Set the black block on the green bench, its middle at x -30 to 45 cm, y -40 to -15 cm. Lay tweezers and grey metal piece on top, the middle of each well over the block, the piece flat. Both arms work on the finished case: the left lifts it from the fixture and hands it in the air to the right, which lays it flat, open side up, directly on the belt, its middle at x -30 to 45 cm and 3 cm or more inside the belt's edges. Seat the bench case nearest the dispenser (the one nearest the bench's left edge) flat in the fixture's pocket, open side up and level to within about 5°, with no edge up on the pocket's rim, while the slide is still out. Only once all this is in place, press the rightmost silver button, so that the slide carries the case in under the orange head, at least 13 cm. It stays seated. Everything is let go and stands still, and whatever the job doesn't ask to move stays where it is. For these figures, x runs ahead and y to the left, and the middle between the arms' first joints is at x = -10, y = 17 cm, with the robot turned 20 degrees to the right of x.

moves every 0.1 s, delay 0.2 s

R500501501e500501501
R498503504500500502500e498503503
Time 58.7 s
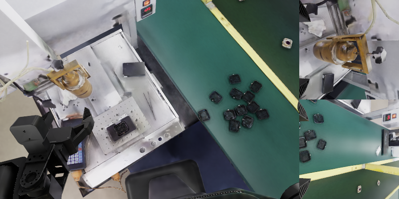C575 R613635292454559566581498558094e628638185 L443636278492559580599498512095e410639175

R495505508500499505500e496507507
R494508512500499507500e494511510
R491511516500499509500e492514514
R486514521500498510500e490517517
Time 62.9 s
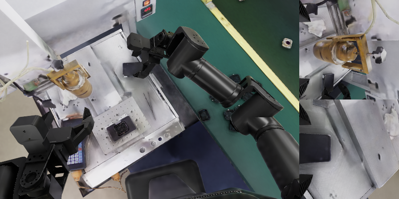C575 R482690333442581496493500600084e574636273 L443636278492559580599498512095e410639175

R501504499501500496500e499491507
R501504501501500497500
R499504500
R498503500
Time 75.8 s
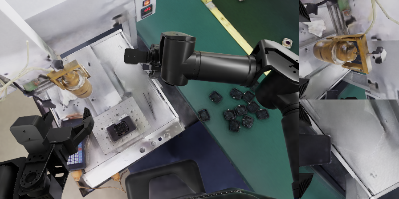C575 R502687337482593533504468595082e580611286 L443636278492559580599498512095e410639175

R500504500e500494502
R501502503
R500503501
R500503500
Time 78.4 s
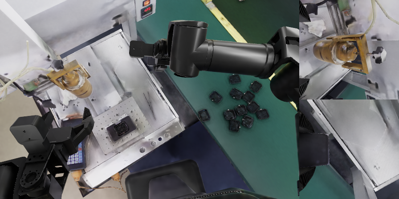C575 R509677338483593532504468595060e585601288 L443636278492559580599498512095e410639175

R505492502e505490500
Re500494500
R500498502
R499498502
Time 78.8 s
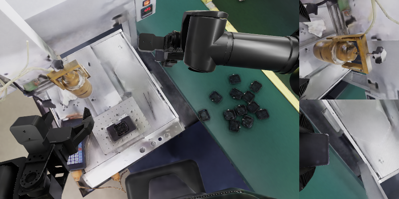C575 R515670339482593532503468595060e592595287 L443636278492559580599498512095e410639175

R499498502
hold
hold
hold
hold
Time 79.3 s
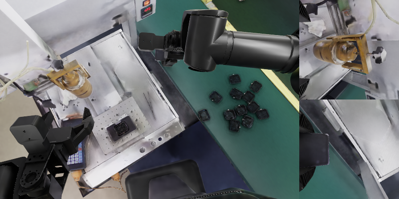C575 R515669339482593532503468595060e592594287 L443636278492559580599498512095e410639175

hold
R500504498499501503490e504505499
R499513493495505509490e515516496
R502523490491511517490e528530490
R508526492489518523490e539539483
R521523500490524524490e546539476
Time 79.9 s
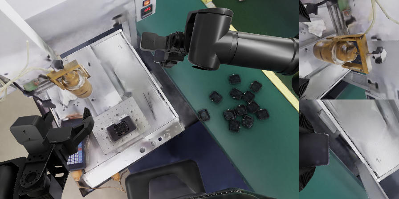C575 R513672338475592530511472595060e597598286 L443636278492559580599498512095e410639175

R532518508492528522490e547534471
R542513514493529517490e542526470
R543509514495525512490e533517474
R531505510498516506490e521509483
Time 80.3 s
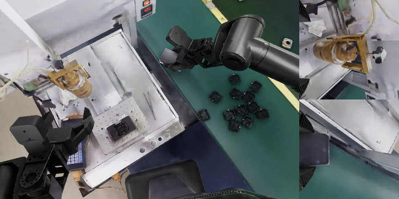C575 R523680339456584533550492586060e613612276 L443636278492559580599498512095e410639175

R513502503499506502490e508503493
hold
hold
hold
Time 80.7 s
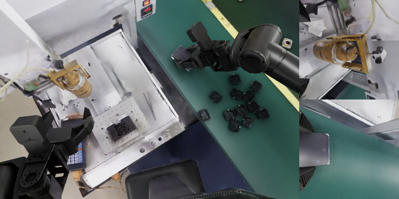C575 R533682342457581539566499575060e621616270 L443636278492559580599498512095e410639175

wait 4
R500501500
R500503500
R501504500
R501504500
R501504500
R501504500
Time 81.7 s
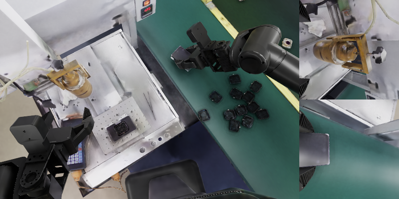C575 R533682342456581539566500575060e621616269 L443636278492559580599498512095e410639175

R501505500
R501504501
R500504500
R500504500
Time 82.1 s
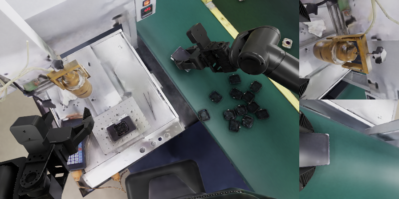C575 R533683342456581539566500575060e621616269 L443636278492559580599498512095e410639175

R500505500
R500504500
R500504500
R500504500
